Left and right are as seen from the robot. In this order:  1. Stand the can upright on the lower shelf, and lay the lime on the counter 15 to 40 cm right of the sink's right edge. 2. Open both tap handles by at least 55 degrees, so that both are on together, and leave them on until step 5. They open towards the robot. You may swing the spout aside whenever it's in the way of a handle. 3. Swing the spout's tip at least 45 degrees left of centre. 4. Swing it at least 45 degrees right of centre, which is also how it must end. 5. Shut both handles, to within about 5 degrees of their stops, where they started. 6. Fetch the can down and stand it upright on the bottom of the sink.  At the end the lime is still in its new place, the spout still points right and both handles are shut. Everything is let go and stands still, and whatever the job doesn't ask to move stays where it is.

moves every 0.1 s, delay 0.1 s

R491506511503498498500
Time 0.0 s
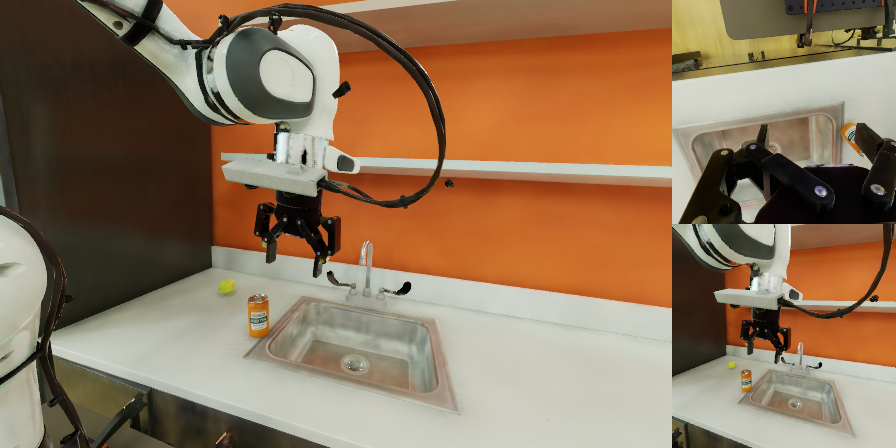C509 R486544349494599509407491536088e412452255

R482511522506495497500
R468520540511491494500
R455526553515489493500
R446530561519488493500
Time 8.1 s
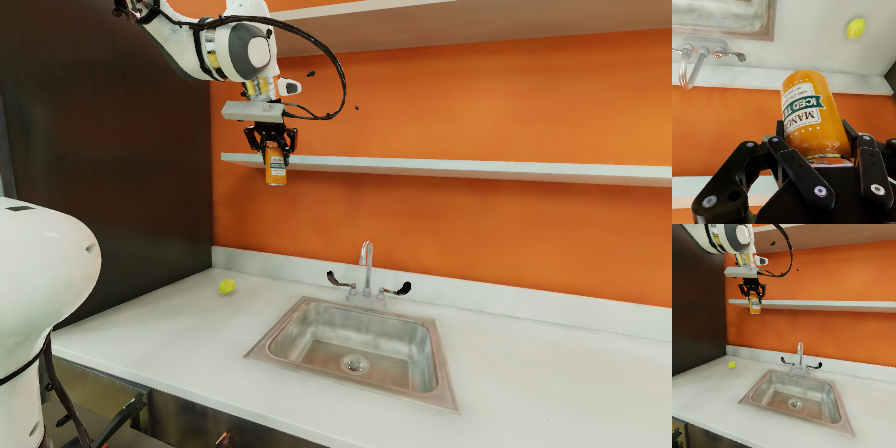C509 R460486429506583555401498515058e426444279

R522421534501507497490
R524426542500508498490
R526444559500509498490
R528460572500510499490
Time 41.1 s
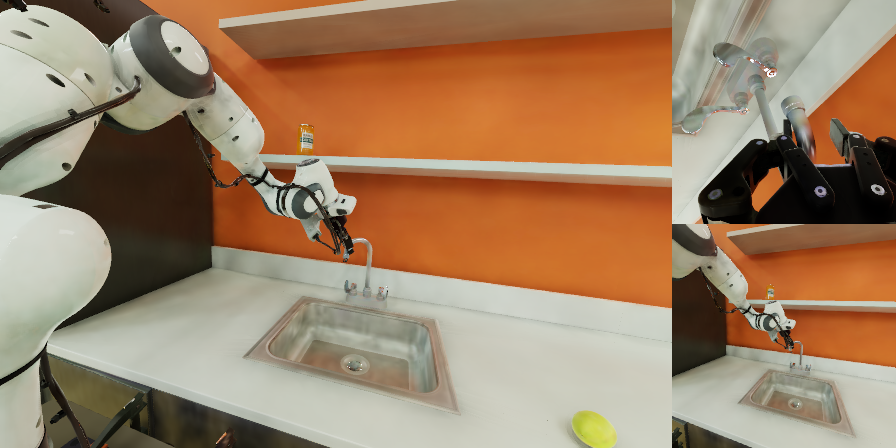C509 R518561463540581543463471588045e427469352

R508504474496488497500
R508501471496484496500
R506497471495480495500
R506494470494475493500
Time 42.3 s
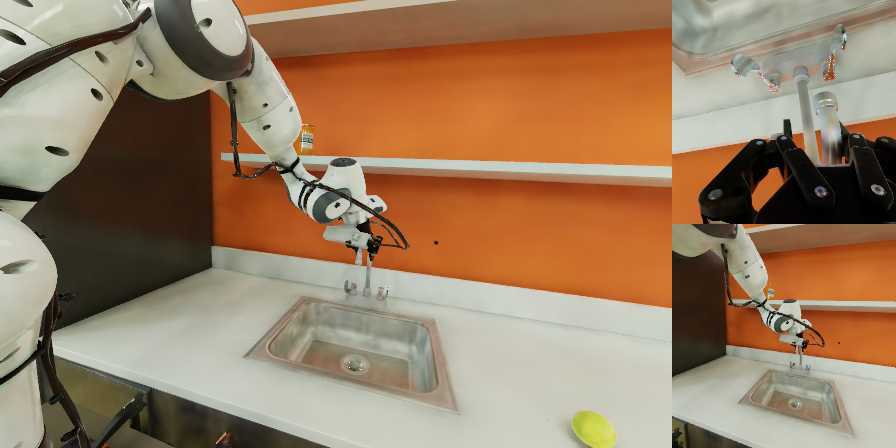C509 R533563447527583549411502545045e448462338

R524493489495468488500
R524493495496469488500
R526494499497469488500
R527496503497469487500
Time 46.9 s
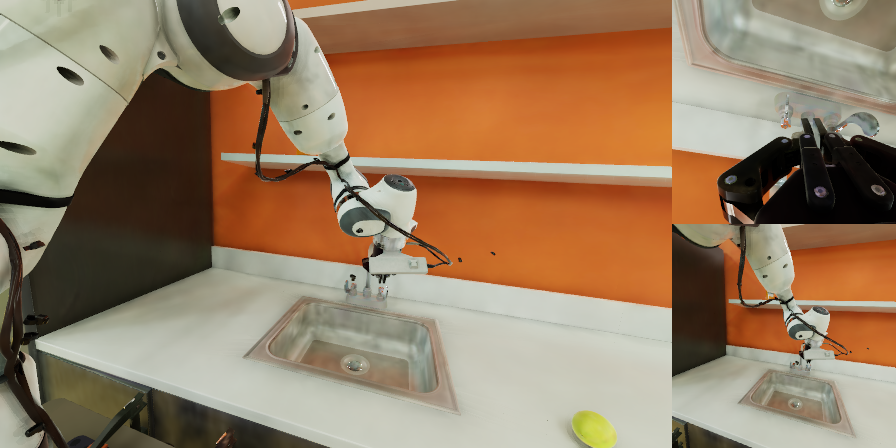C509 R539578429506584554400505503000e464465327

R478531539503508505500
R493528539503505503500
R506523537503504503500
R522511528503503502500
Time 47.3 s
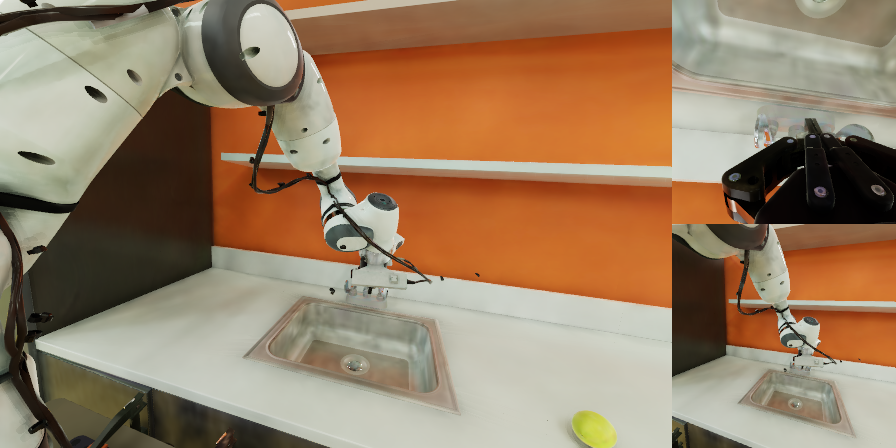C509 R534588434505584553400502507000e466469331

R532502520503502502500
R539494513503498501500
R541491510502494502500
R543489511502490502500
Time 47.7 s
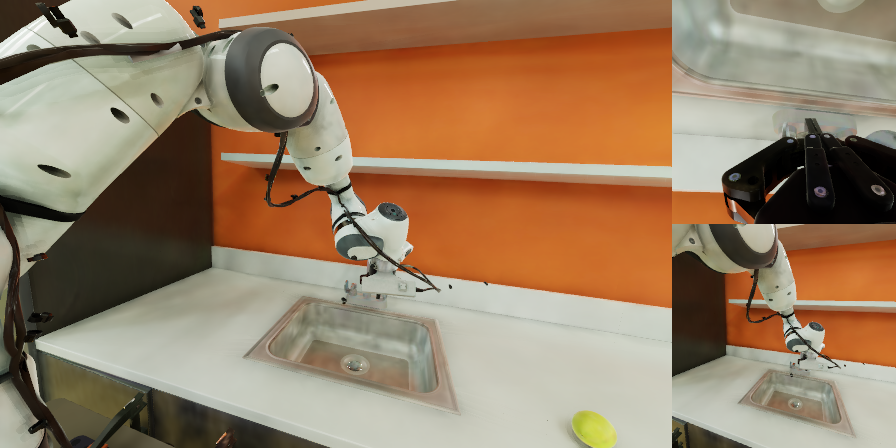C509 R543591436506584554400502509000e471475334

R544489513503488502500
R543489518503487501500
R540490523503488500500
R535491528503489500500
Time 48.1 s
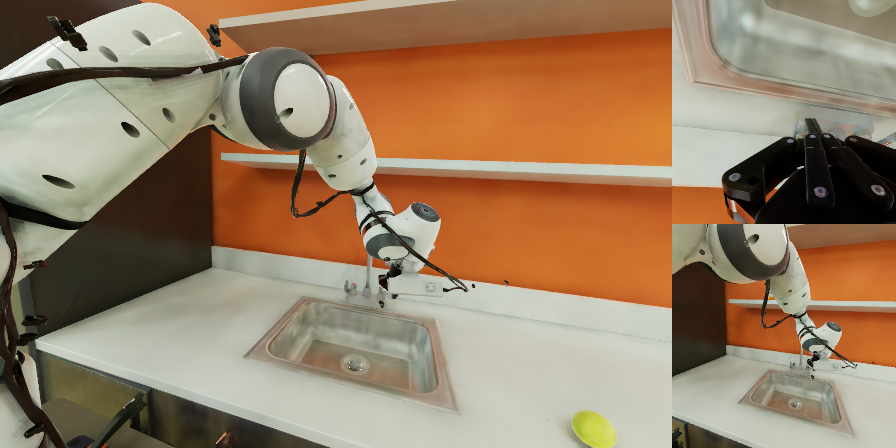C509 R556590435499583555400500499000e477481333

R530492531502491500500
R523492531502493500500
R518492530502495500500
R513492528501497500500
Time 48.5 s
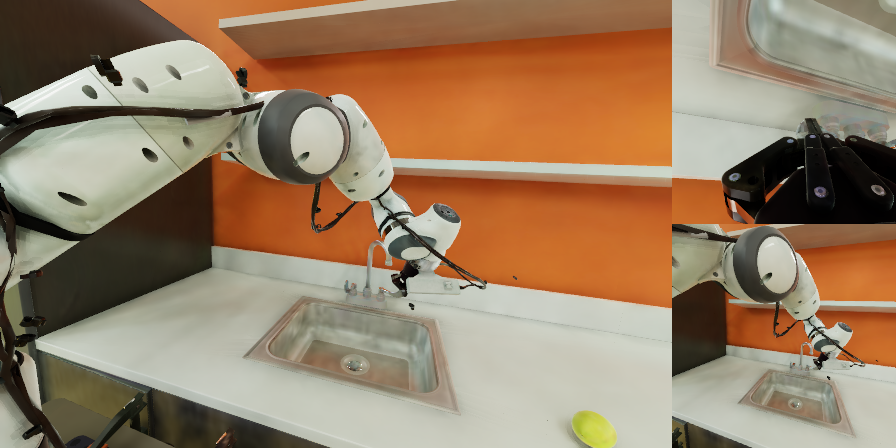C509 R565590440495582557400500490000e482491335

R509492527
R505492523
R502491519
R499491515
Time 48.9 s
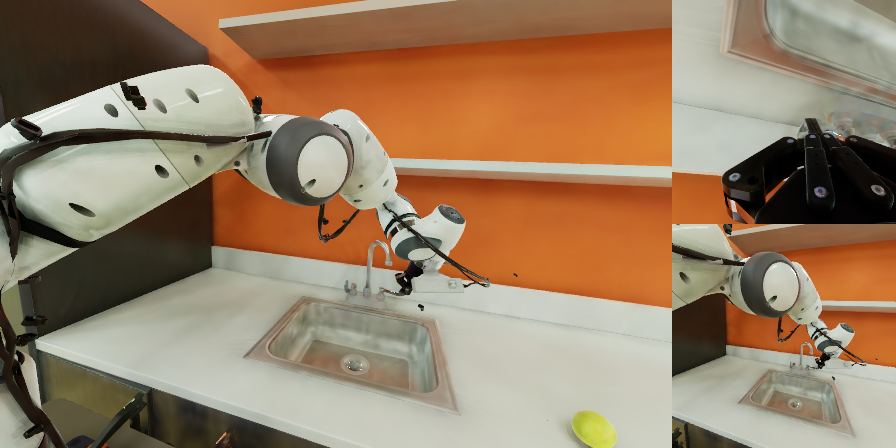C509 R568590443495582557401502488000e483496337

R498491513
R497491511
R497491511
R497492510
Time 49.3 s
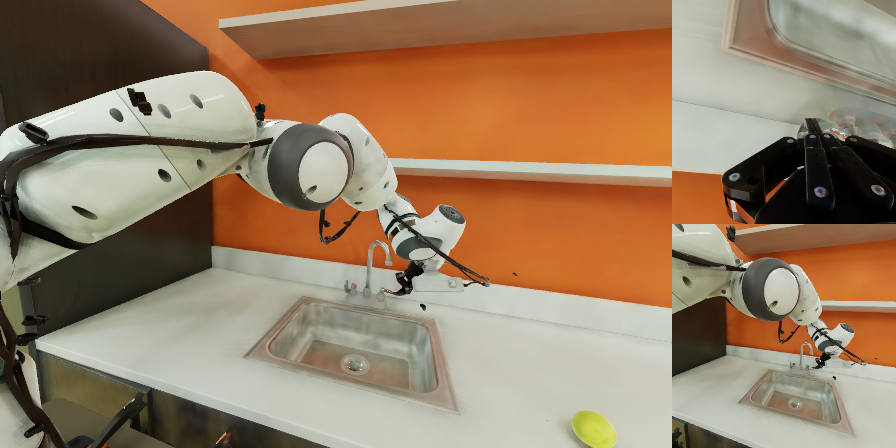C509 R568589444494582557401501488000e483498337

R498494507
R499497504
R500498504
R500498504
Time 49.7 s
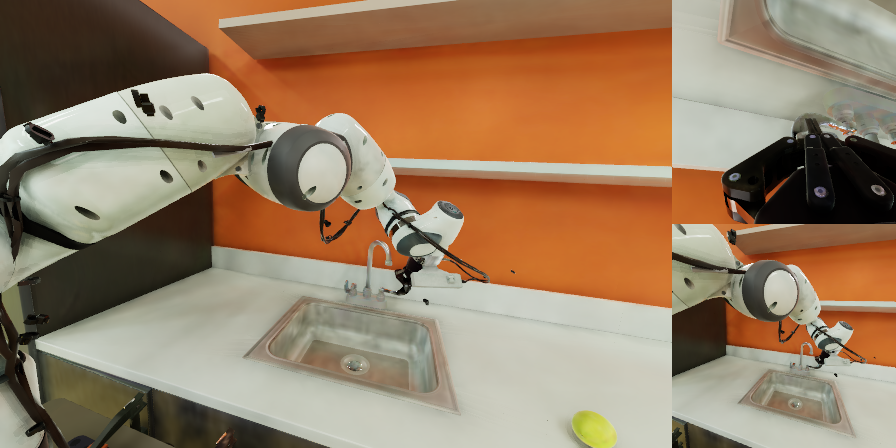C509 R567588446493583556401500489000e483498338

R500498504
R500498504
R500498504
R500498504
R500498504
R500498504
R500498504
R493498492
R485497480
R473497464501501500500
R461496450500502501500
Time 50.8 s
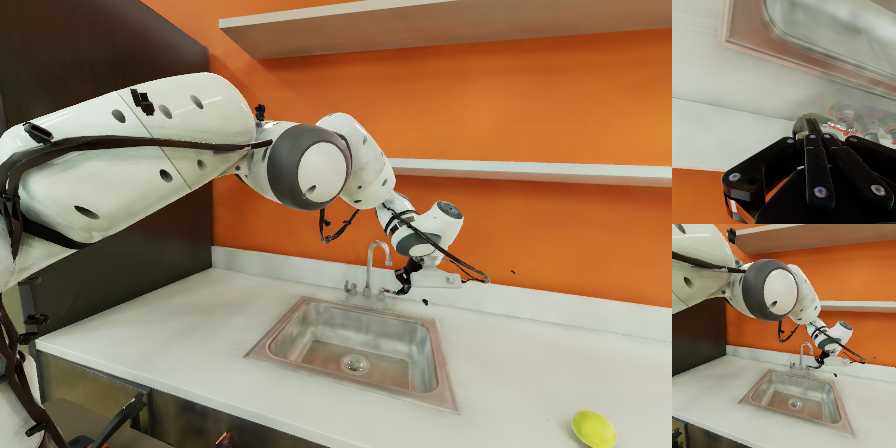C509 R566588445495582556401500490000e482495337

R445498451498509501500
R432500458495515501500
R421503470492521501500
R416506478490526501500
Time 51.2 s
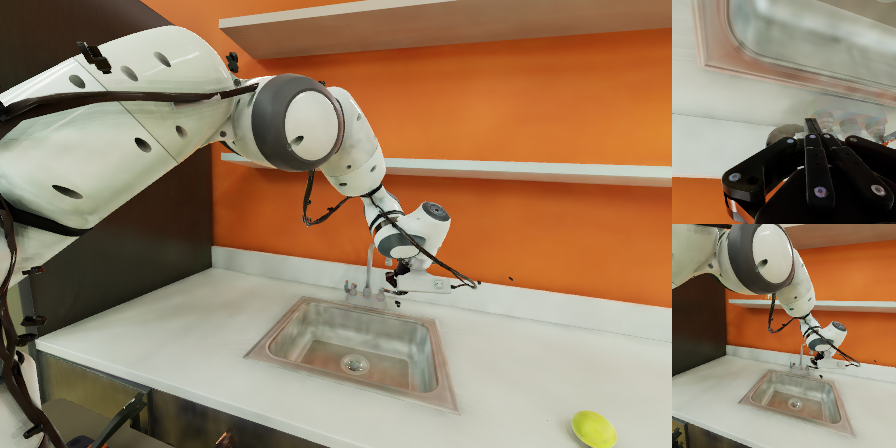C509 R557589440499583556400499500000e478484335

R420506481490526501500
R427505480491524501500
R440502478493517500500
R451500477495511500500
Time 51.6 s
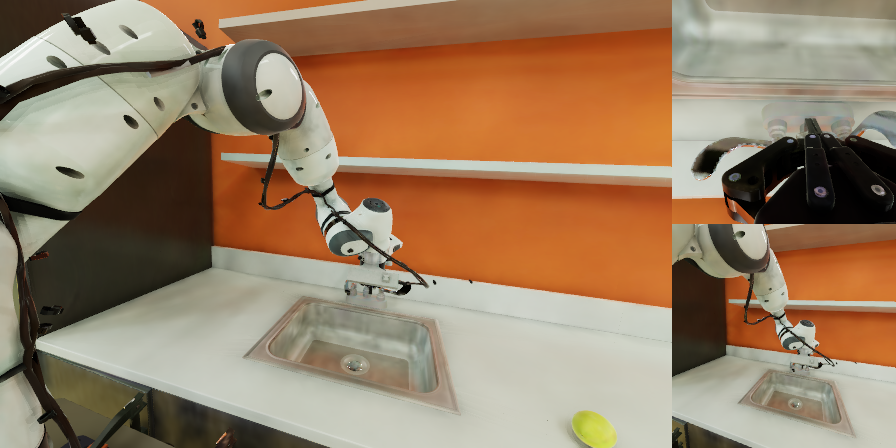C509 R532591444512587548403499525000e463474341

R460499477496506500500
R465499478497504500500
R465500483497503500500
R462501488496502500500
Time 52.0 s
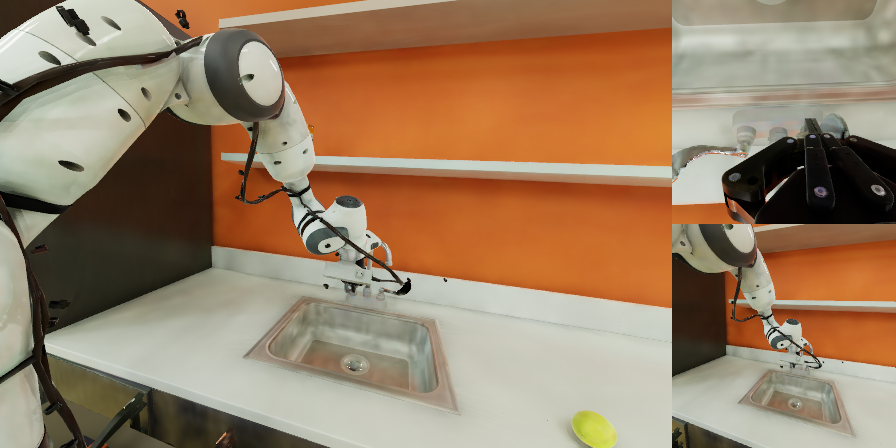C509 R521591446513587547404499529000e455471344

R462501496496502500500
R463501502496501500500
R469500506497501499500
R475499509
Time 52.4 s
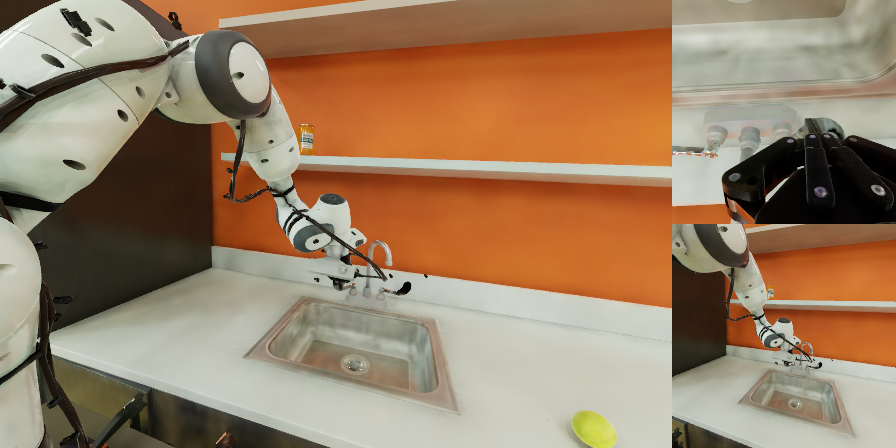C509 R511591451513588545404499530000e450470346

R483498510
R489499512
R494501510
R498503509
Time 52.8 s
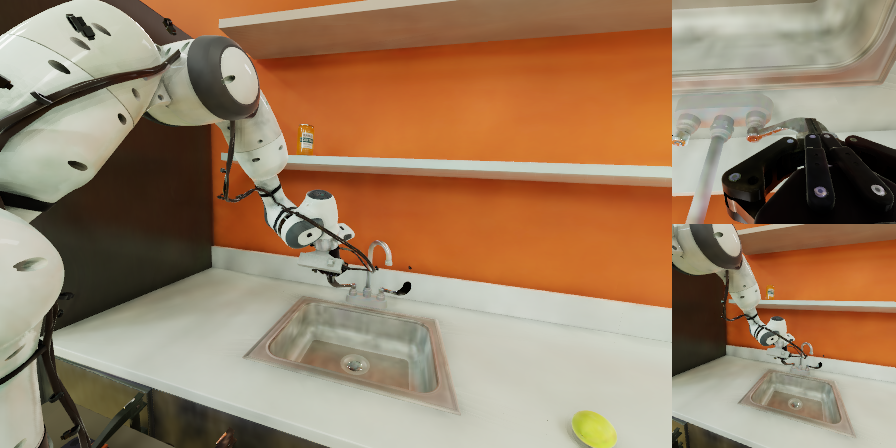C509 R503589459514588545405500530000e444471350

R501504505
R503504503
R503504501
R504504501
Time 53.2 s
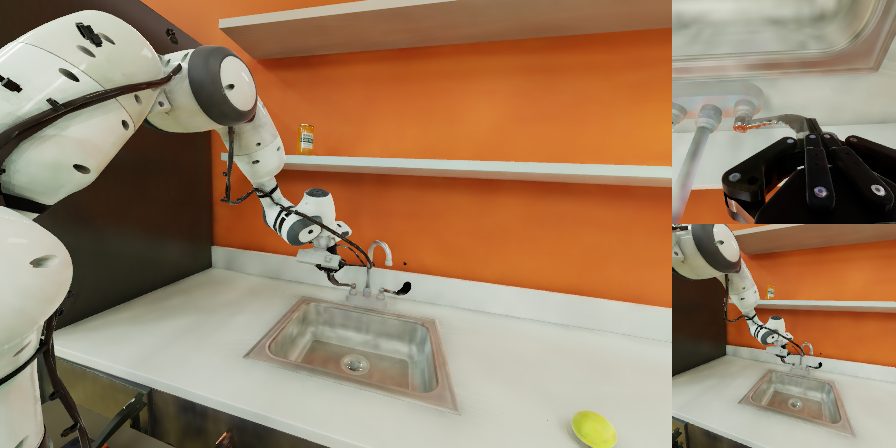C509 R502588463514588545405500530000e443473352

R503503501
R503503501
R503502501
R503502501
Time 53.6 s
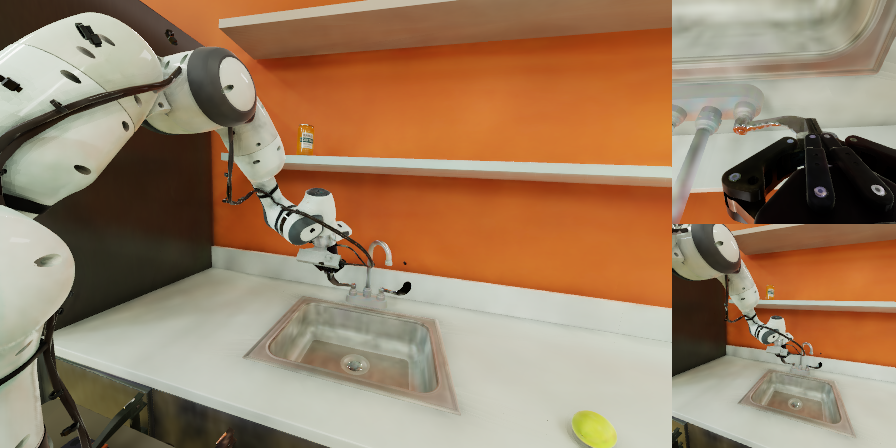C509 R502589463513589543405500530000e442473352

R503502501
R503502501
R503502501
R503502501
R503502501
R503502501
R503502501
R503502501
R503502501
R497498487
R491494474
R480485451500500500514
R469476428500500500509
R462457416499500501515
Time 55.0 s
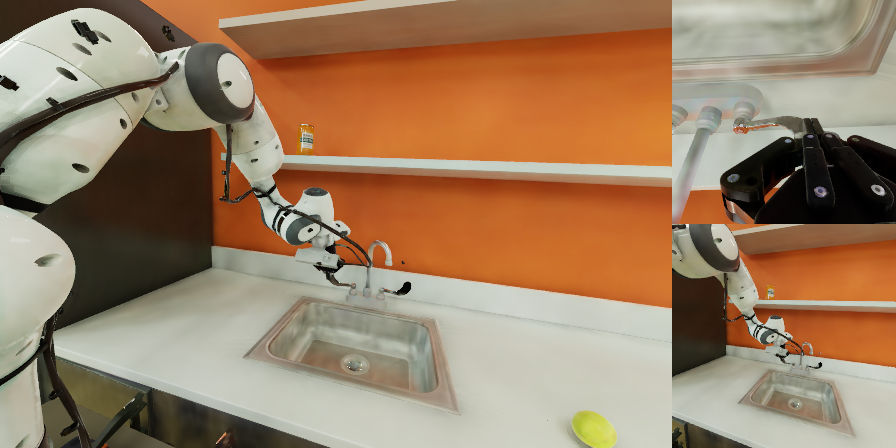C509 R500587460515588544405501531012e440468348

R459441412499499501506
R461424426499499501516
R463415438498500501509
R465413450498500502516
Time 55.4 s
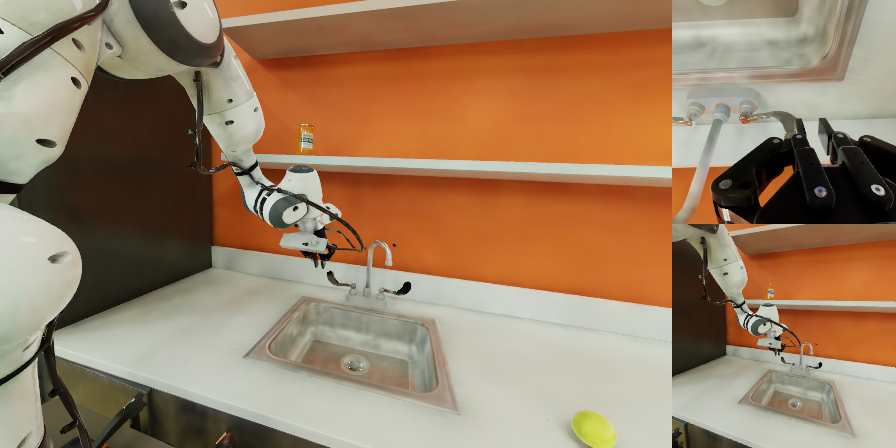C509 R491566447516587546405502530028e434455332

R468415457498500503509
R471418462498500503516
R473420466498501503509
R475421470498501502517
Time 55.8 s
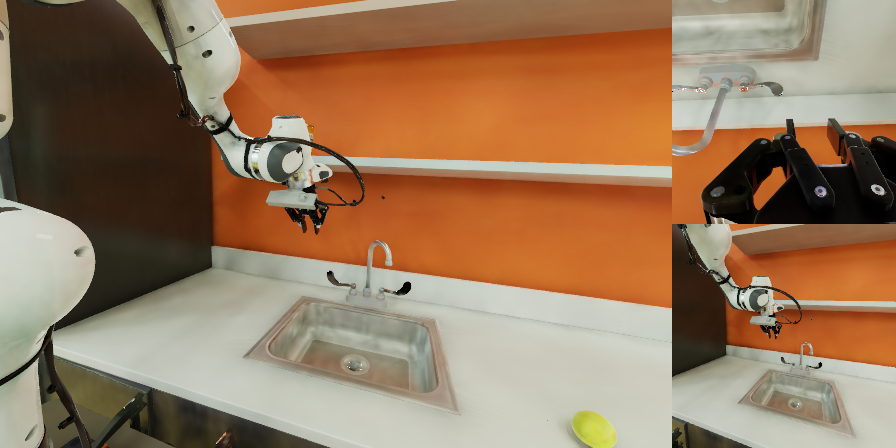C509 R484540444515587546405501530043e430446314

R476421474498500502509
R477420478498500501517
R477421480497500501509
R478421482497500500516
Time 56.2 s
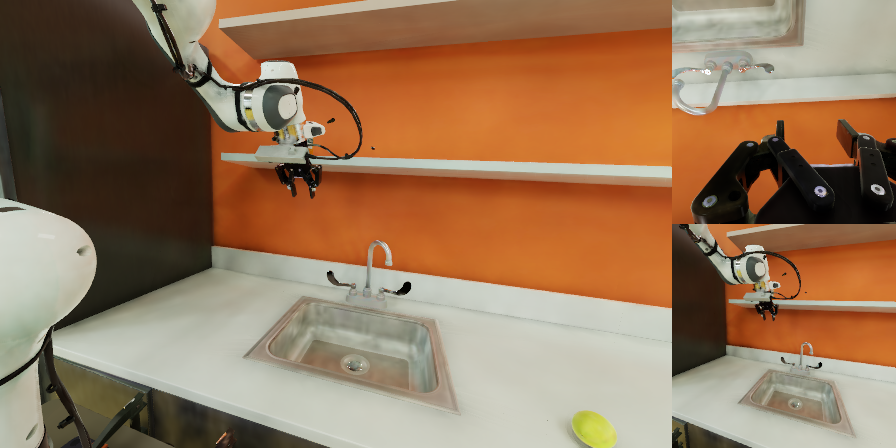C509 R477508440515587547405499531066e427443299

R479422484497500500509
R480422489497499500516
R482423493497499500508
R487428509497500500512
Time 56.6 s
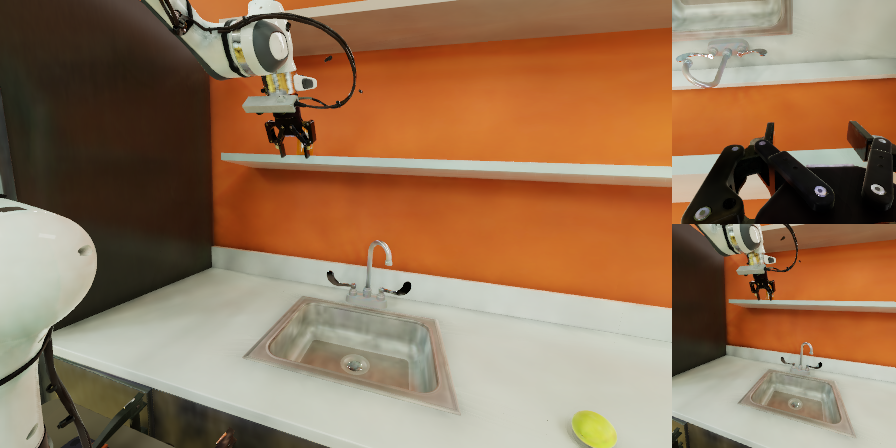C509 R470481439514587547405499531084e426443296

R491433524
R498451537497500500500
R502468546496499500500
R503489537496499501500
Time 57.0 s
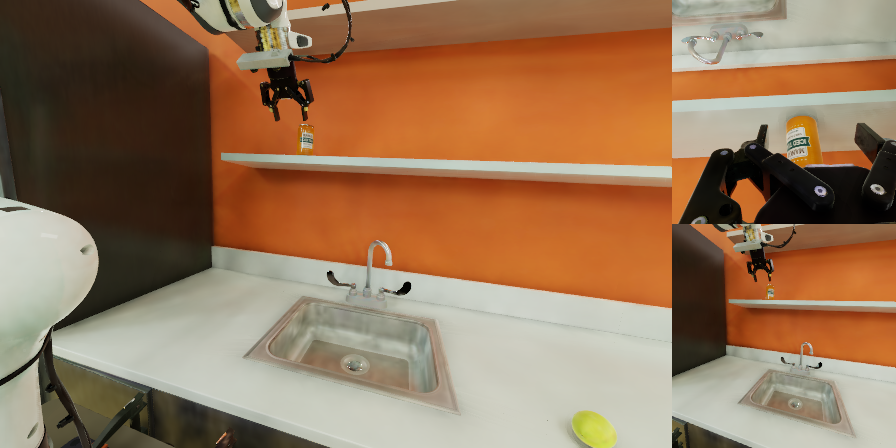C509 R468461443516586548405500531088e426443302

R502501525497499501500
R502506512497498502500
R502506501498498503500
R501506496498498503500
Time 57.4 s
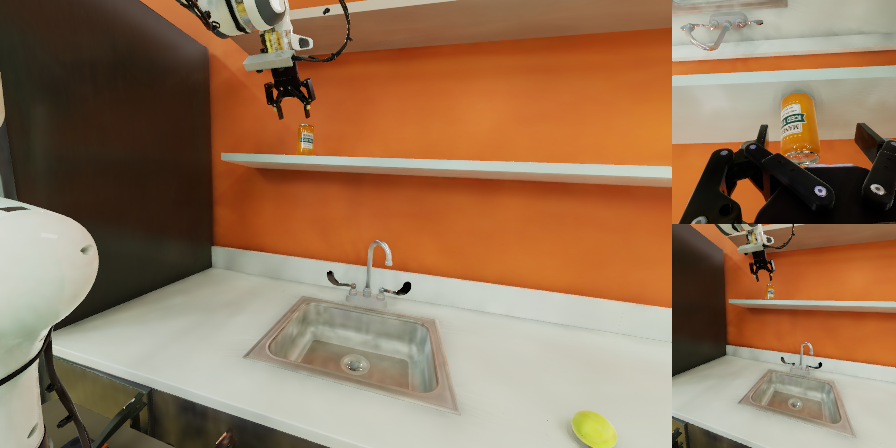C509 R468458453518587547405502532088e427446314

R501506494498498503500
R501507495498498502500
R500506496499498501500
R499504498
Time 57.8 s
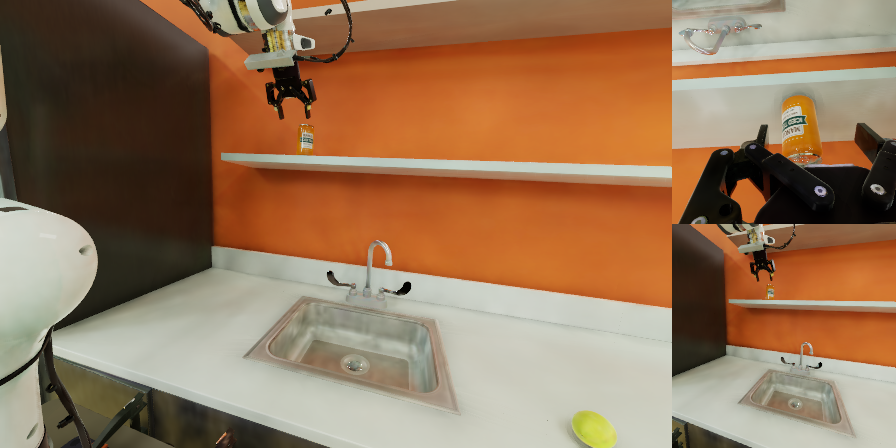C509 R469458451515588546405500532088e427446314

R499504499
R499503499
R499502499
hold
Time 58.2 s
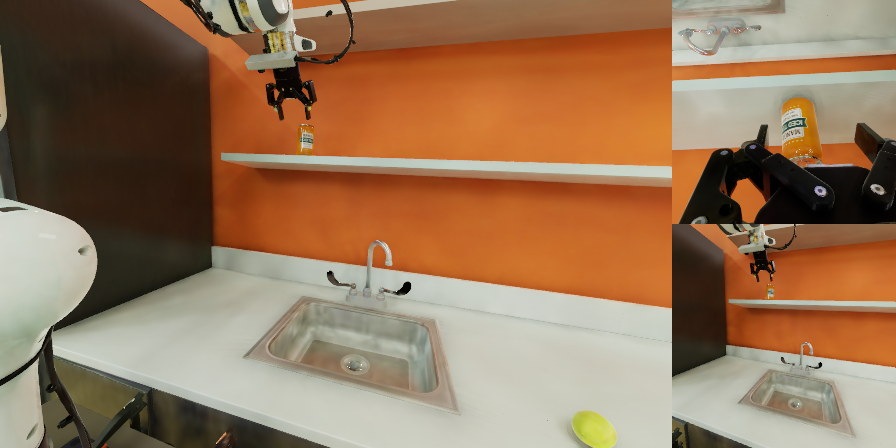C509 R469459451515588545405500531088e427446314

hold
hold
hold
hold
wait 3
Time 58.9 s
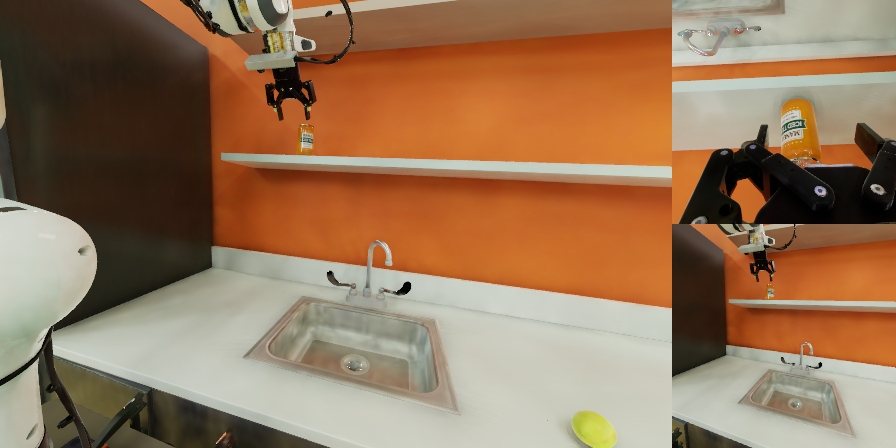C509 R468459451514588545405500531088e427446314

hold
R504505510
R507509520499500500500
R511514532
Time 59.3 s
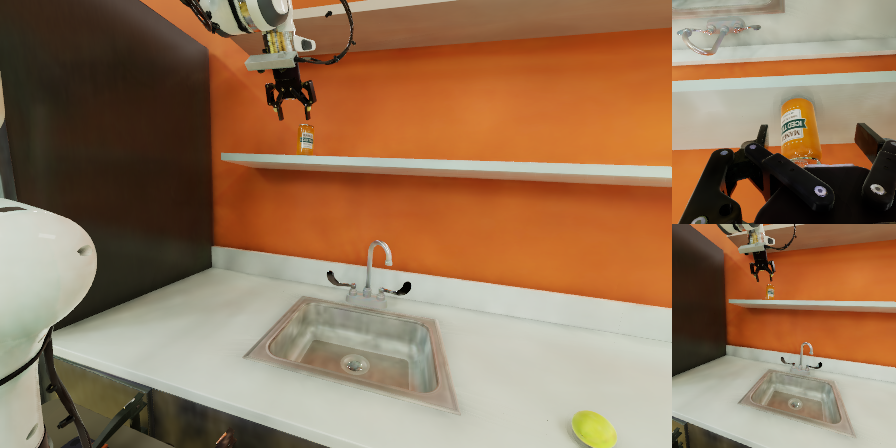C509 R469460451514588546405500531088e427446314

R515517543
R517516548499500500500
R517513549
R514508544
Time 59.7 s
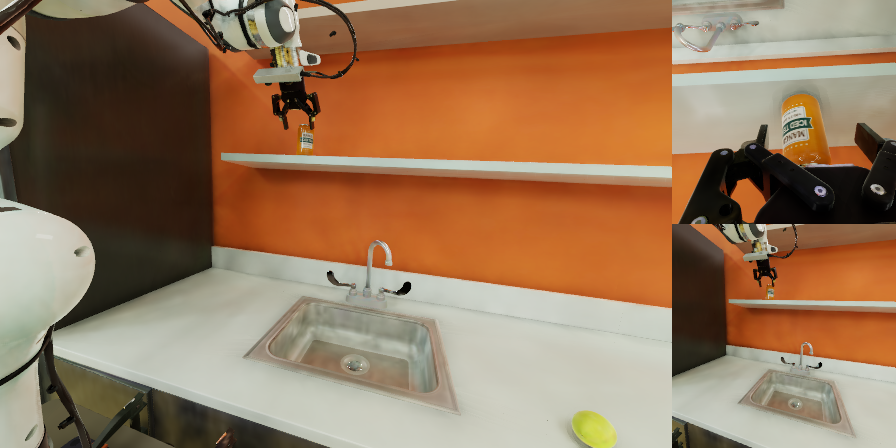C509 R472466461513588545405499531088e429449323

R511505537
R506501525498500499460
R503499515498499499460
R501497509498499499460
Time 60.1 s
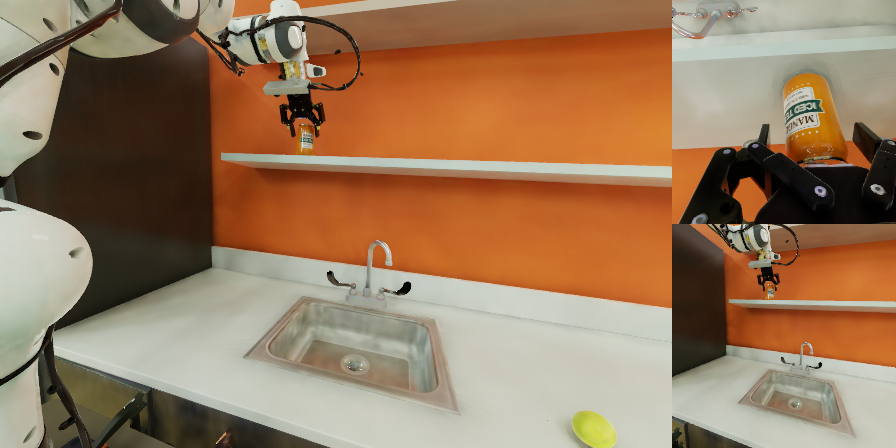C509 R475468469514588545405499531075e431454332

R499497505498499500460
R499498504498500500460
R499499503498500500460
R499499503499500500460
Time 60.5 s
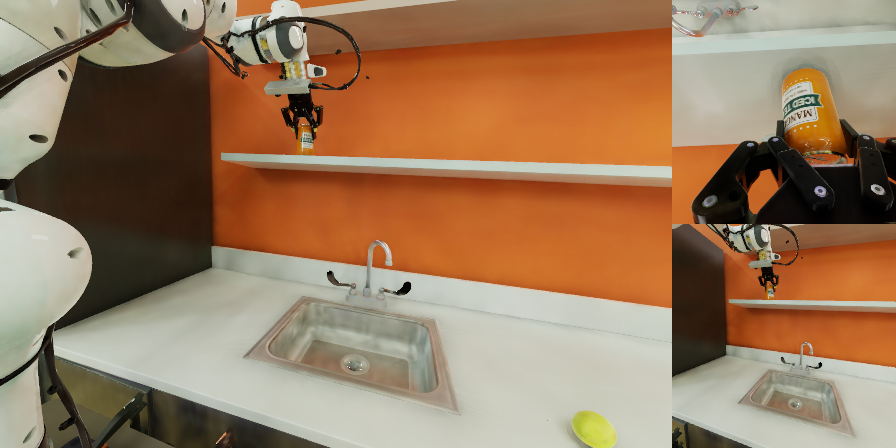C509 R475468470514589544405500531057e431455335

R499499503499500500460
R498490498501500499490
R497481493503500499490
R496472489505500498490
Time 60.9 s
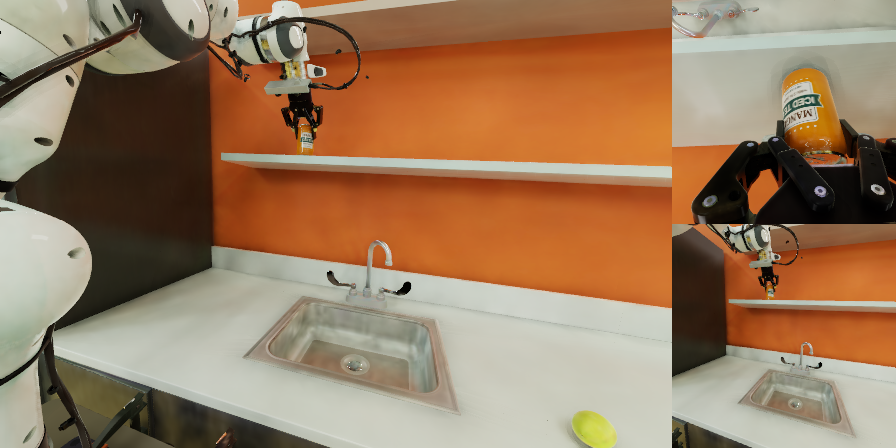C509 R475467470514589543405500531057e432456336

R495463484506500498490
R495468485505500498490
R497475487504500498490
R498485490503500499490
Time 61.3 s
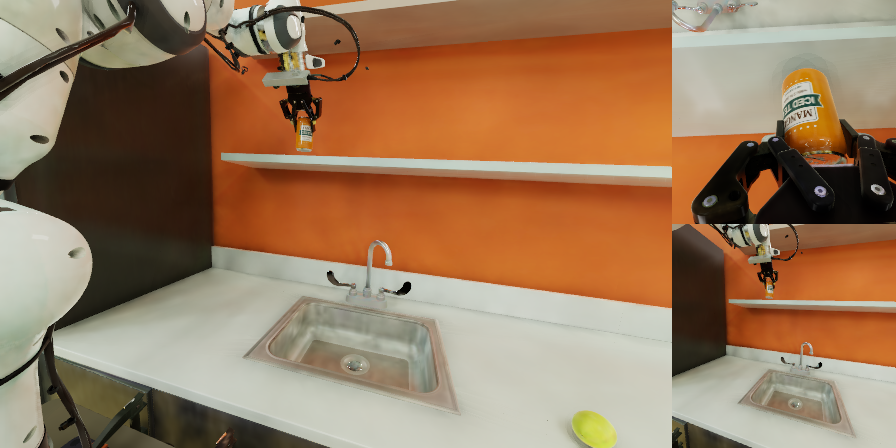C509 R474460468514587547405499530057e431455334

R499491492
R499493493
R499493493
R499493493
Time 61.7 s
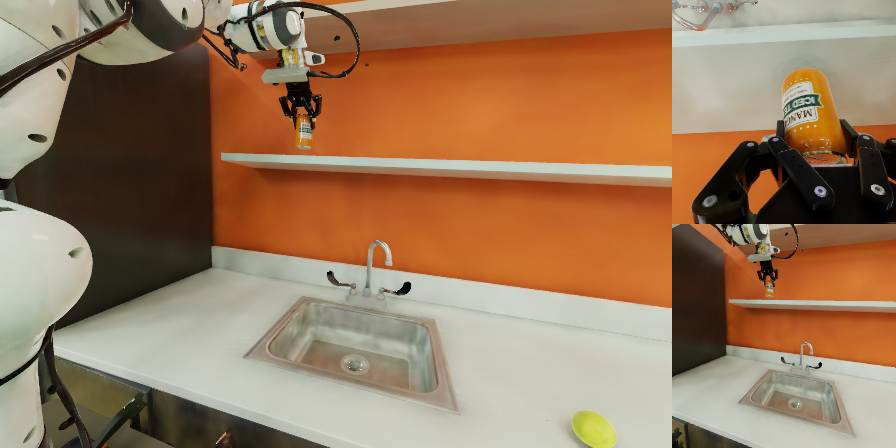C509 R474460468514587547405499530057e431454333

R499495495
R500498497
hold
R502502501
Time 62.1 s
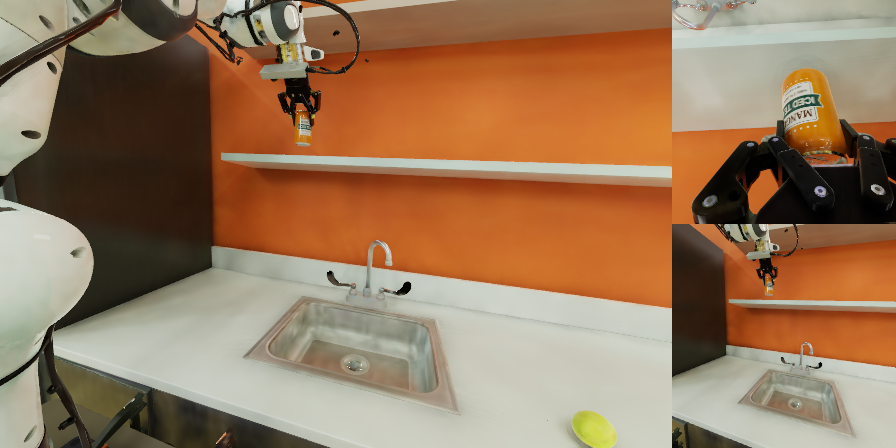C509 R473458466514586549405499530057e430453331

R502502502
R502500502
R502499501
R501498501
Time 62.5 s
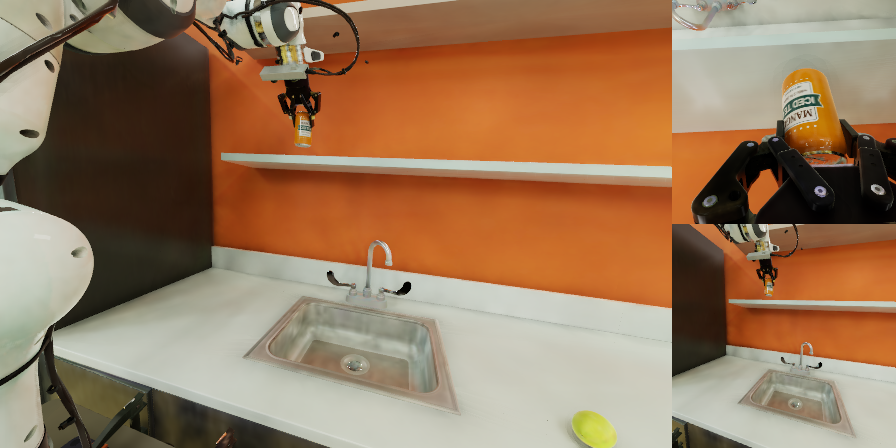C509 R474459466514586548405499530057e430452330

R501499501
R501499501
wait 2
R498498487
R495498473500499500490
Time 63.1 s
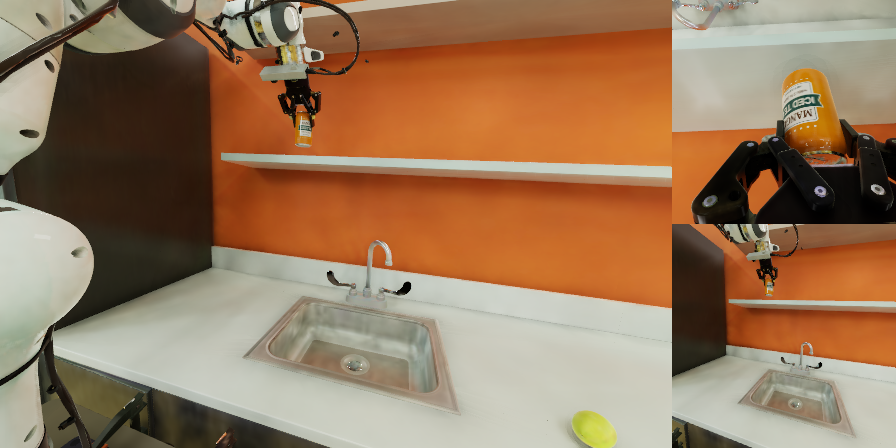C509 R474458466515586548405500530057e430452329

R490498448500497500490
R484500427499496501490
R484514413499495501490
R485529407499494501490
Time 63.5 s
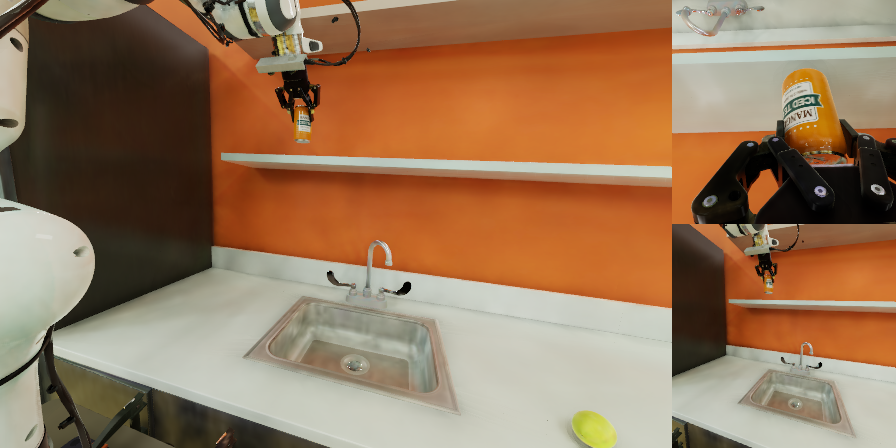C509 R473456453516586549404501529057e428447315

R493557425499495502490
R499579444499497502490
R507593465
R513599479500500500490
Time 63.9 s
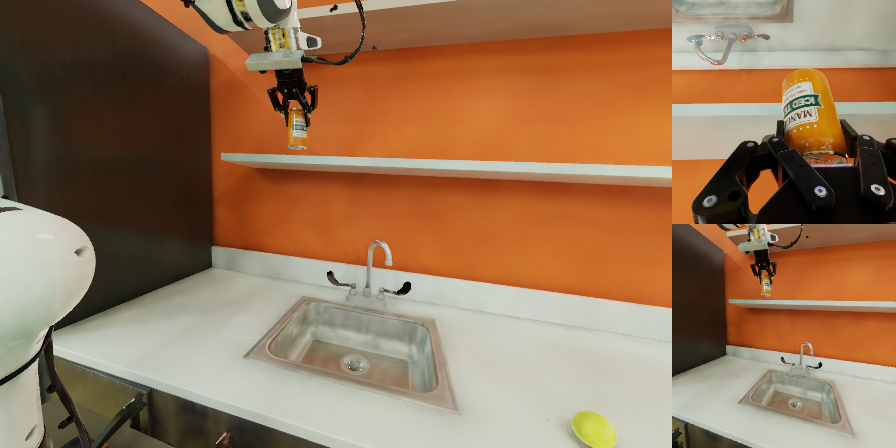C509 R474471435513587548404500526057e426443295

R517597485500502500490
R519592487
R519587487500504500490
R521584488501505500490
